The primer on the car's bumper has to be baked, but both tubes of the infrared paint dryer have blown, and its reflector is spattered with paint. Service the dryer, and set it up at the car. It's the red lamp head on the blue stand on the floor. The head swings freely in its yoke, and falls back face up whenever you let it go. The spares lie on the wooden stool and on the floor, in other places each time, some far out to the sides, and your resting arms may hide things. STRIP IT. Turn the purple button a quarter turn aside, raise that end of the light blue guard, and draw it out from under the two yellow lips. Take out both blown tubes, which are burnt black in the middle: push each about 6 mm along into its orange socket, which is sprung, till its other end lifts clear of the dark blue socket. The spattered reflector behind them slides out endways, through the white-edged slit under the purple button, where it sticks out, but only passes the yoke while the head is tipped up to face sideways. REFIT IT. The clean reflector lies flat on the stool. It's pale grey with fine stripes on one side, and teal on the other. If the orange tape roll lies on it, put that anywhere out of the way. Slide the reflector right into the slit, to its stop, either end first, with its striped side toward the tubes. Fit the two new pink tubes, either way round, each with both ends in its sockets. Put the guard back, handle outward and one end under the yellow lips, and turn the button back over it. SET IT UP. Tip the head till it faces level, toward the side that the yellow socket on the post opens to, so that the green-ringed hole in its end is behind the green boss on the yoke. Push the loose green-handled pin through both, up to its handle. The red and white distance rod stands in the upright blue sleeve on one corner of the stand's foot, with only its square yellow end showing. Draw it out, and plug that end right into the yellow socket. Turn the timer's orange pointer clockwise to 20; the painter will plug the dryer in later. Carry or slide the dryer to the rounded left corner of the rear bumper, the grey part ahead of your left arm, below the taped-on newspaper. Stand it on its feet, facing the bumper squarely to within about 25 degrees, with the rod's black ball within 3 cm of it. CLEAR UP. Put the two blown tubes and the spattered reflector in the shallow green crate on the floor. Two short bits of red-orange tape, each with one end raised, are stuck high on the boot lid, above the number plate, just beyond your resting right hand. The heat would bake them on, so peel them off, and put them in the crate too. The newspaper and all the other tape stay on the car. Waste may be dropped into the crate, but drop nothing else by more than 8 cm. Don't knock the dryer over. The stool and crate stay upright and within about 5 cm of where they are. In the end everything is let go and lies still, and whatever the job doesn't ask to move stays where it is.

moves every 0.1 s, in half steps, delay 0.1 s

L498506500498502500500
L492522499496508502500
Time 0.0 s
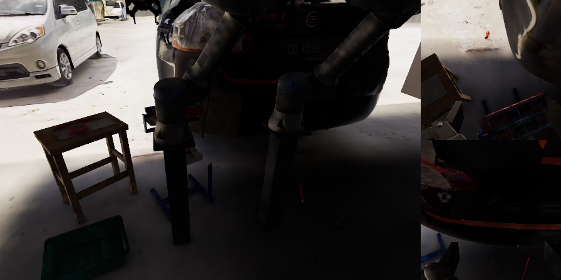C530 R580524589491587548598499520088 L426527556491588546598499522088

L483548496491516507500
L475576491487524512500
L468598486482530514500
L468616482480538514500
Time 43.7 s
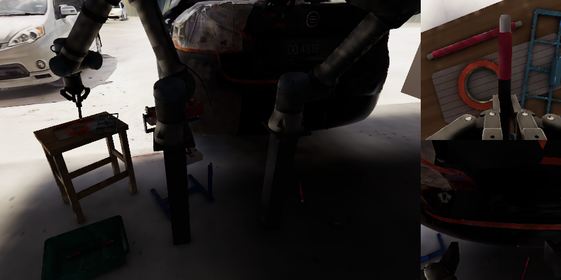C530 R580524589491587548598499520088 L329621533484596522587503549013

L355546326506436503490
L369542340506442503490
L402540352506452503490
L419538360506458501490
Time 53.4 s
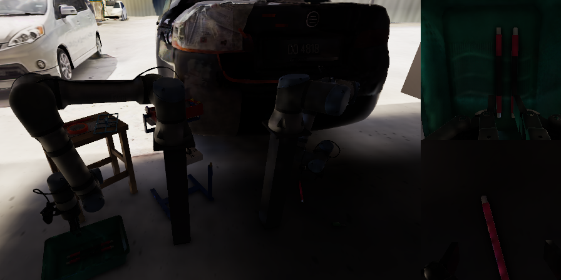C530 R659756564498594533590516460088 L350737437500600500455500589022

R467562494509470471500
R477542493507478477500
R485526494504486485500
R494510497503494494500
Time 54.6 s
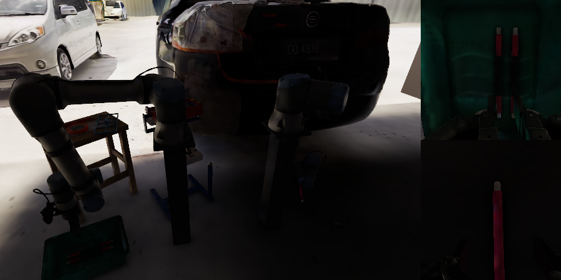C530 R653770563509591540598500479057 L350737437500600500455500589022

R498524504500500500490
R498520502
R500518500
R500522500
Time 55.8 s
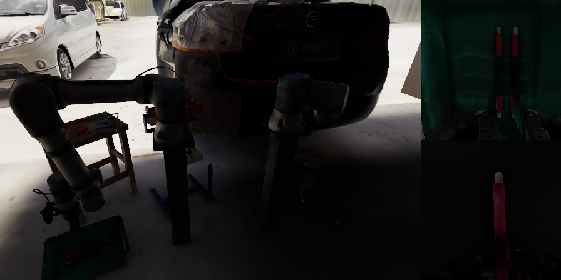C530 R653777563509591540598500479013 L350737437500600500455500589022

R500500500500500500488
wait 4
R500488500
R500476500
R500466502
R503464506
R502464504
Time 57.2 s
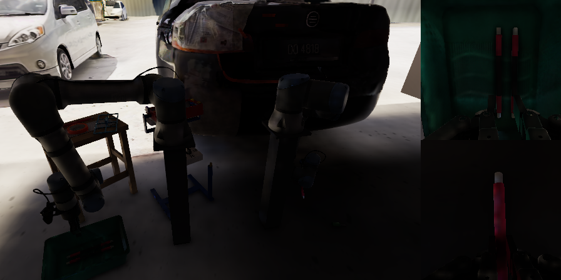C530 R653769563509591540598500479013 L350737437500600500455500589022

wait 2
R500494500500502504490
R495478495497508512490
R488454483493516529490
R477422473489526544490
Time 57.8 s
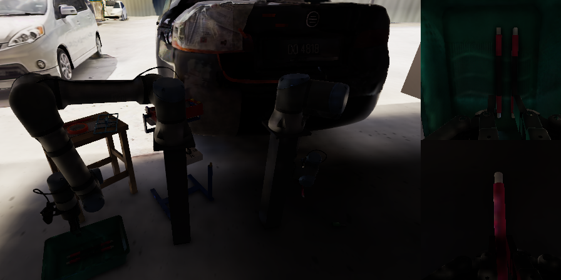C530 R652766562505592539597504476013 L350737437500600500455500589022

R467390462489536558490
R454356451488544566490
R443324440487552574490
R428298434487556578490
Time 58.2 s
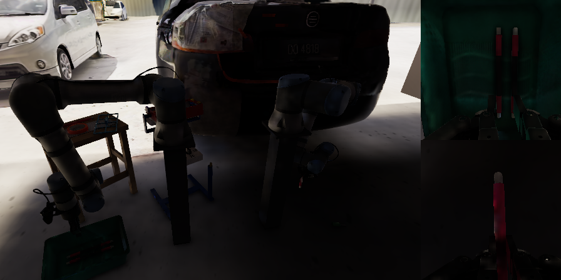C530 R644742554476591533578539451013 L350737437500600500455500589022

R418278433487560580490
R412268436489562580490
R413272444491560576490
R418286453494556567490
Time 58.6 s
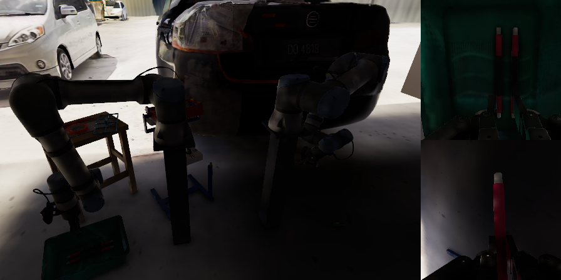C530 R631706543450577540535560428013 L350737437500600500455500589022

R429318464495546557490
R444358472497536545490
R466412484499524528490
R485460494499512512490
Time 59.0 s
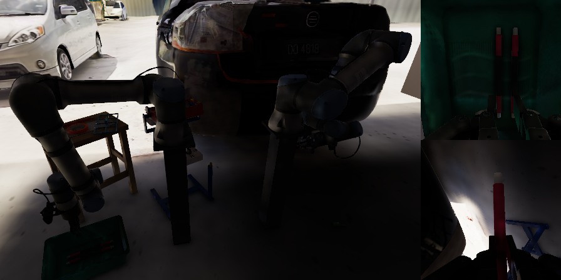C530 R618673536440558555490563423013 L350737437500600500455500589022

R496492498
hold
hold
hold
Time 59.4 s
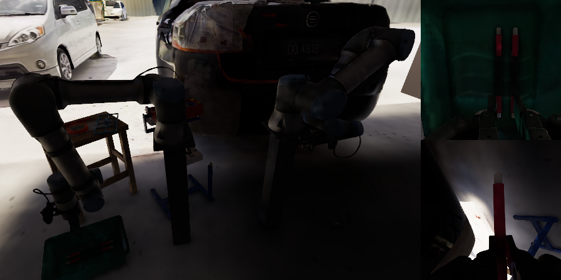C530 R618672536440557555488562423013 L350737437500600500455500589022

R498498502500496498490
R495490513502490496490
R491478525505480491490
R485464540511468487490
R476450549514458482490
R463438561518448480490
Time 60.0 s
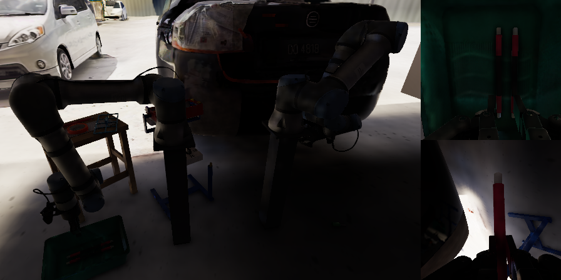C530 R616668541436559549503566424013 L350737437500600500455500589022

R447430565522442479490
R431422568526434479490
R413416563530430478490
R398410556534424478490
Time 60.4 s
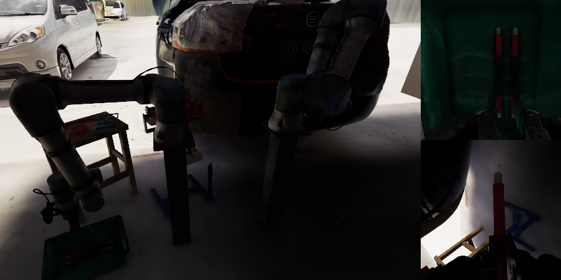C530 R604653554428563529541573446013 L350737437500600500455500589022

R382406542536420480490
R373406529538418483490
R364406510539416487490
R362412490541418491490
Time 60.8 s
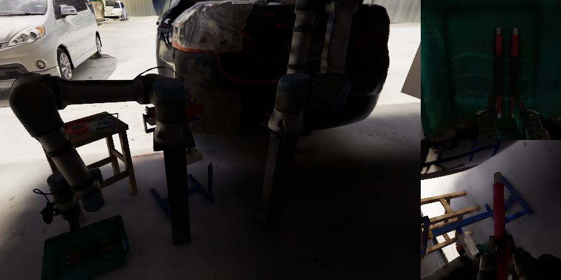C530 R581636559426567507566575491013 L350737437500600500455500589022

R366414471541418493490
R374422454540422495490
R385428443538424500490
R398438435534428502490
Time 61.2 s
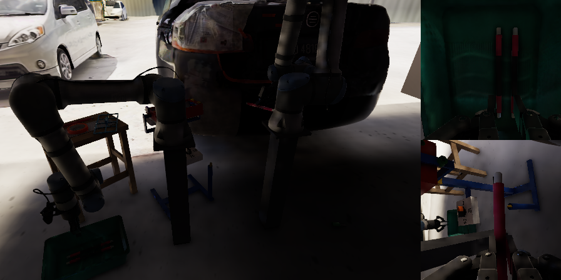C530 R561623554429569489562569536013 L350737437500600500455500589022

R413448432533434504490
R430456432529442505490
R446464436525450505490
R459470446519460506490
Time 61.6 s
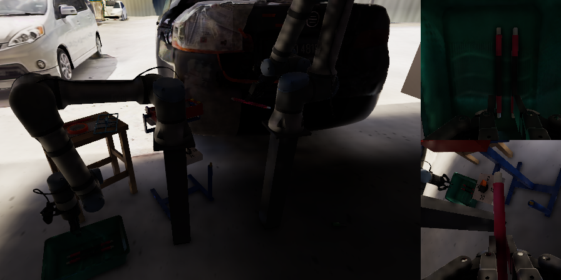C530 R546614541434571476539560570013 L350737437500600500455500589022

R471480459515470504490
R483488476508482503490
R493496489504492502490
hold
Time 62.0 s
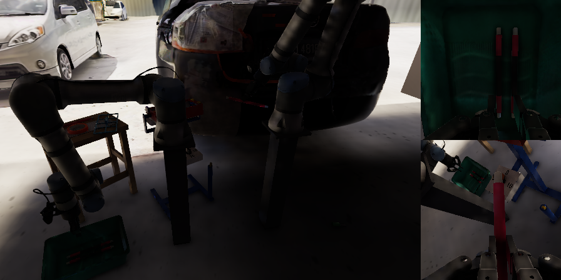C530 R541611534437572470524554580013 L350737437500600500455500589022

hold
hold
hold
R491500507502496498490
R467500524509484495490
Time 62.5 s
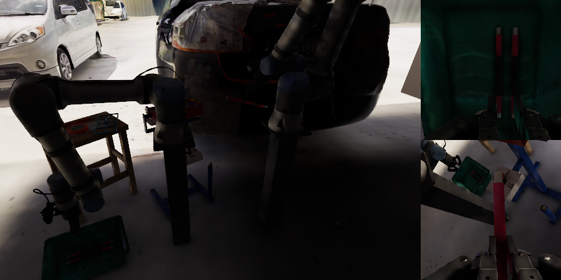C530 R540611534437572470524554581013 L350737437500600500455500589022

R427502551519468492490
R379504567529450491490
R333506570537440490490
R291510557545432489490
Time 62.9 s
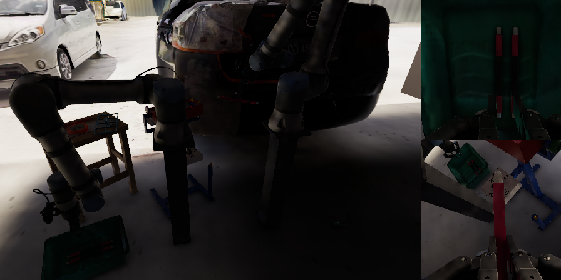C530 R526611543448579467508543590013 L350737437500600500455500589022

R262514532547430492490
R244518498548428494490
R250520465542432499490
R278520441538442502490
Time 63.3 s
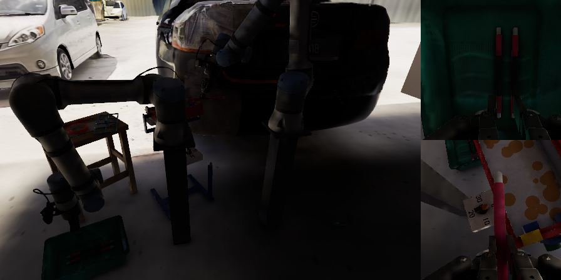C530 R478614546467591474463513592013 L350737437500600500455500589022

R324516438529454503490
R386510453520472502490
R447504478508488501490
R487502495
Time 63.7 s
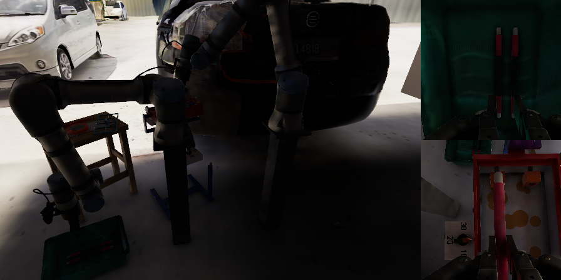C530 R454617538471594480444500583013 L350737437500600500455500589022

hold
hold
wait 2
R507510505504498485490
R513518511507498473490
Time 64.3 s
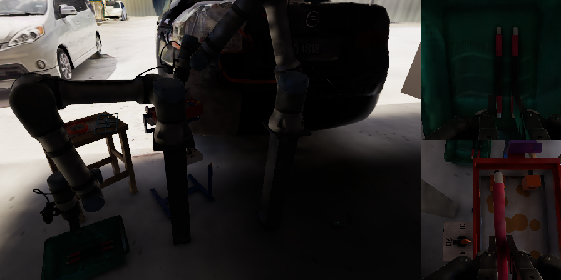C530 R455617538472594480445501583013 L350737437500600500455500589022

R511516511507498475490
R507520505503500488490
R502524500502500496490
R500532500
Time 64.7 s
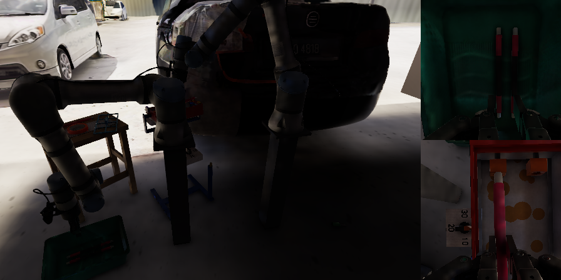C530 R456621539483597483445505583013 L350737437500600500455500589022

R500532500
R502522500
R502512500
R498504496498500502490
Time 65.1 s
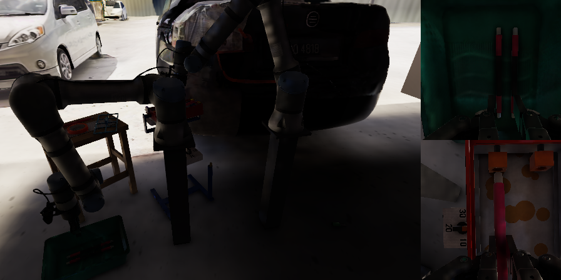C530 R456625539483597483444505583013 L350737437500600500455500589022

R493506493496500504490
R491508491495500507490
R491508493495500507490
R491506493
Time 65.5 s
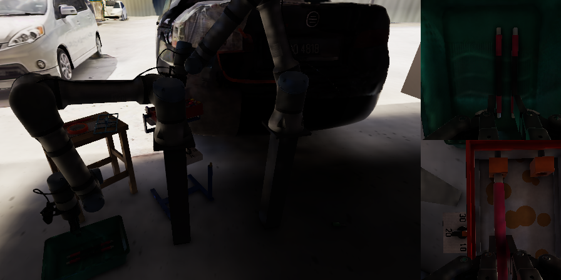C530 R454626538480596481444505583013 L350737437500600500455500589022

R493504493
R491504493498500502490
R489502493
R491504495497500506490
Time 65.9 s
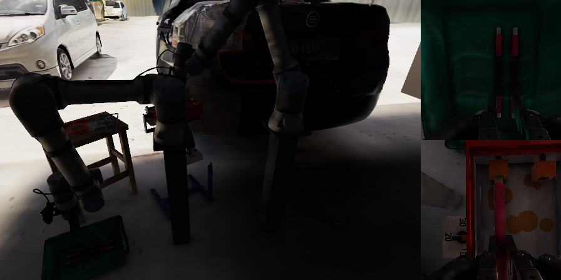C530 R453626537479596480444505583013 L350737437500600500455500589022

R498506496495502509490
R500510498493502511490
R502510498491500511490
R502510500491500509490
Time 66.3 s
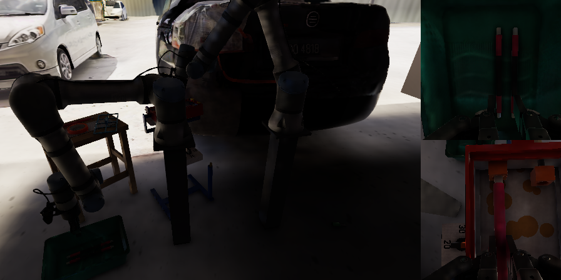C530 R452628537473593476445505583013 L350737437500600500455500589022

R502510500491500511490
R502508500497500506490
R502504500
R504500502
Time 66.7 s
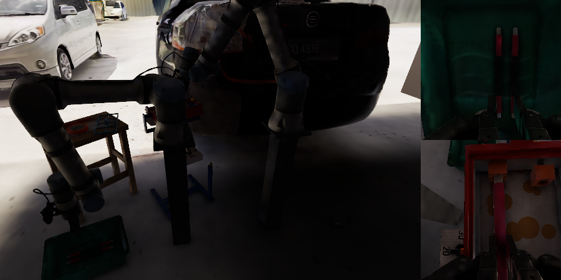C530 R453629537468591474444505583013 L350737437500600500455500589022

R506500501
R508500503
R509498505
R506498503
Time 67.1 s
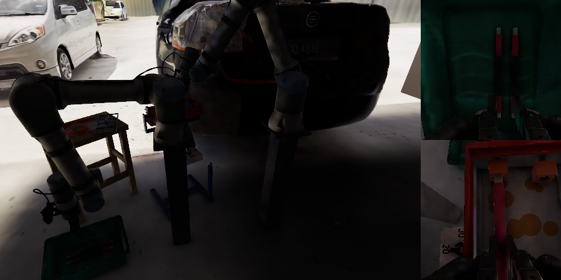C530 R454629537469591474444505583013 L350737437500600500455500589022

R504498502
R502498500500500500514
R500498500500500500512
R500498500500500500512
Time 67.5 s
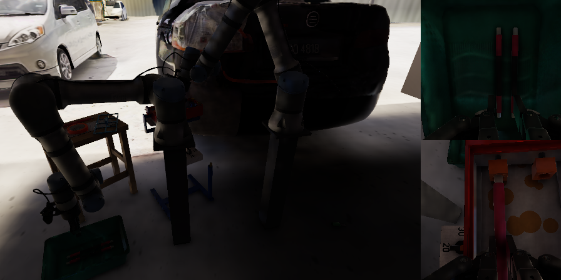C530 R454629538469591474444505583021 L350737437500600500455500589022

hold
hold
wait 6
R504488502
R507478505
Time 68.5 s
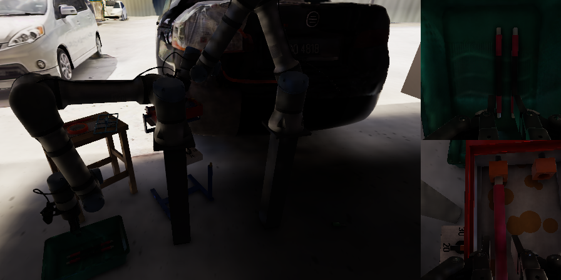C530 R454629538469591474444505583025 L350737437500600500455500589022

R511470509
R511472509
R511470509
R511470509
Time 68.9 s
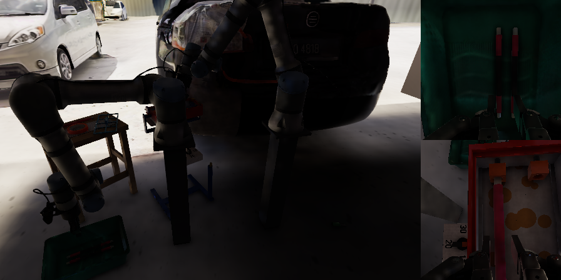C530 R456624539469591474444505583025 L350737437500600500455500589022

R511468511
R509470509
R505480505
R502492502
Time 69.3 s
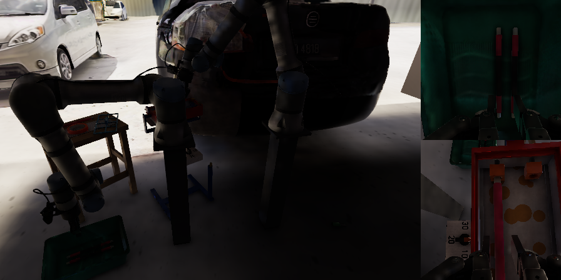C530 R458618541469591474444505583025 L350737437500600500455500589022

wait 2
R513494507
R549482524504500500500
R604466548508498499500
R662456564514496498500
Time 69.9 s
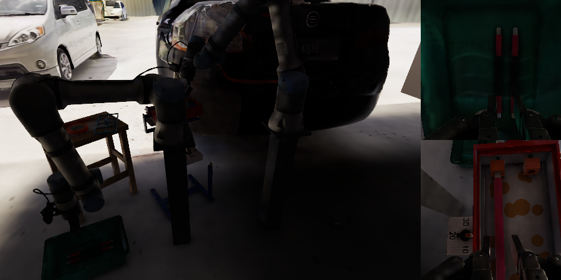C530 R466615544469592475444503583025 L350737437500600500455500589022

R707454564518494496500
R740462552519494494500
R760476534519494492500
R763494511517492490500
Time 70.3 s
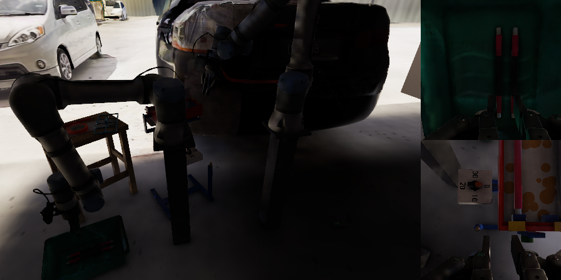C530 R506608555473595485441496581025 L350737437500600500455500589022

R752512489517492490500
R724526474513492490500
R687534464511492491500
R639534466507494491500
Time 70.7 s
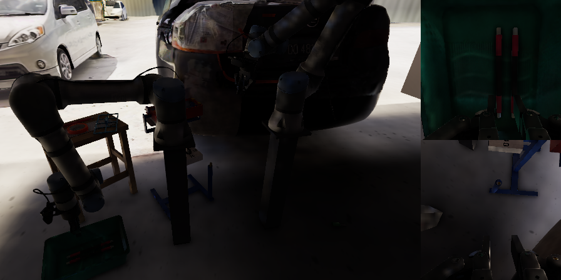C530 R544610552478597491437493578025 L350737437500600500455500589022

R586524474505496493500
R539512487
R510504497
hold
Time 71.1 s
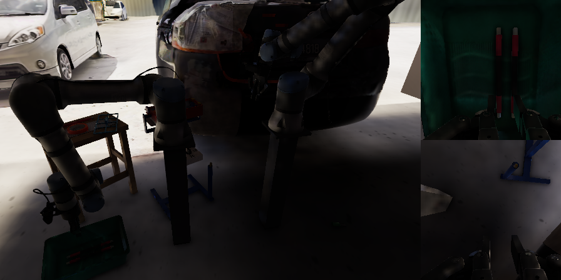C530 R558614548482598494435493576025 L350737437500600500455500589022

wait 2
R504504502498504500500
R513510511498514500500
R525518521494532499500
R540528532492550499500
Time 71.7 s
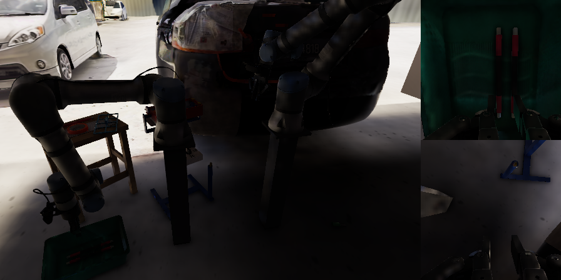C530 R560615550481598494441493581025 L350737437500600500455500589022

R555538538488566499500
R571546542488578499500
R589556540486590498500
R605564534484600498500
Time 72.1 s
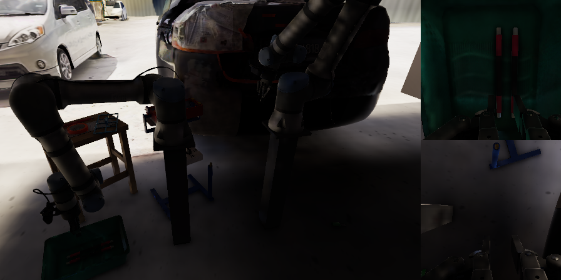C530 R572623557480598496484501599025 L350737437500600500455500589022

R615570523482608500500
R626576509480612502500
R632578493480614504500
R634578476481616506500
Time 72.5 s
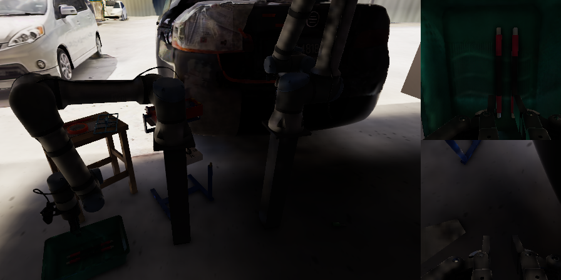C530 R590634560478597499542510590025 L350737437500600500455500589022

R630578457481616506500
R620574444483612506500
R607570431483604508500
R592564427485598508500
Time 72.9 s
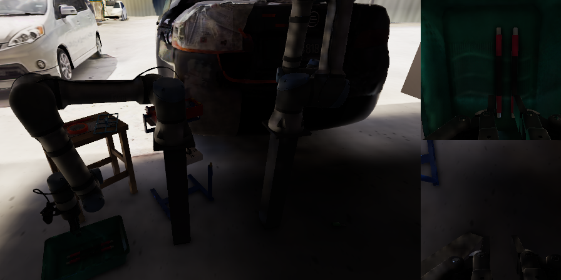C530 R616649552475597506592521532025 L350737437500600500455500589022

R576558425485588510500
R558550429487576508500
R543538439491562507500
R529528452495548505500
